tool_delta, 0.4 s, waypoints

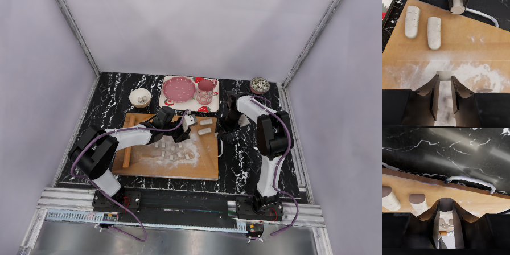R 157 880 483, -14 99 -9, 35 -3 -94, 19. L 6 848 458, 79 56 26, 30 1 -95, 18. Camera 934, 2 86 51, 100 -2 0

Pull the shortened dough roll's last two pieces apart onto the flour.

R446502487503501500481 L461473448479498511482
